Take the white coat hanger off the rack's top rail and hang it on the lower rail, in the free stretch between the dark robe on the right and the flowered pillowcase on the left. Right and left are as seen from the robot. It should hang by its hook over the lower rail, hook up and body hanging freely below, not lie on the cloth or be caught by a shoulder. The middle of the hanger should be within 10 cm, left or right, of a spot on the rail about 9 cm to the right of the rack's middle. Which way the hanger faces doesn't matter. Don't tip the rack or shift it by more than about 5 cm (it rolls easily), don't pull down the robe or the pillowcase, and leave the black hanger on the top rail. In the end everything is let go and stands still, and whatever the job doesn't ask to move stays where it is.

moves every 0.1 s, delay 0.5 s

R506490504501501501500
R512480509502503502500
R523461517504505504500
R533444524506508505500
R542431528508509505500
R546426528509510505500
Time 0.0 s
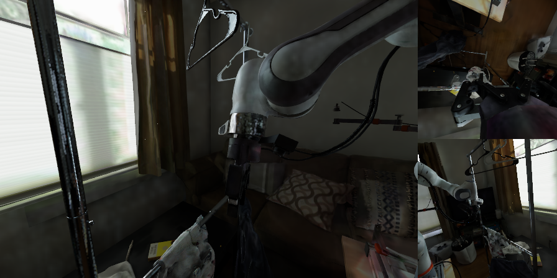C511 R516559328486596475464472411089e633455309

R546426527509511505500
R544427527508511505500
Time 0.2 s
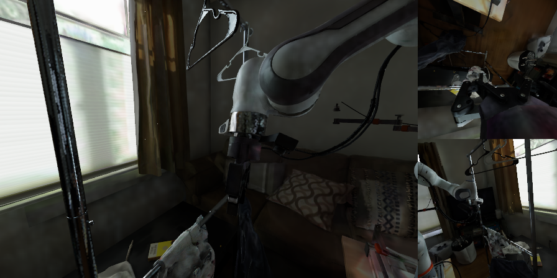C511 R516558329485596476464472411089e634455308

R540428528508511505500
R537427529508511504500
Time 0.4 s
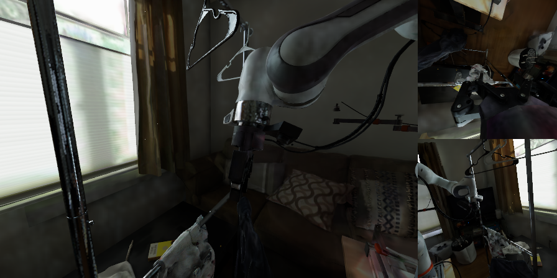C511 R519550333482596478462473412089e640456306

R534427531508511504500
R533426531508511503500
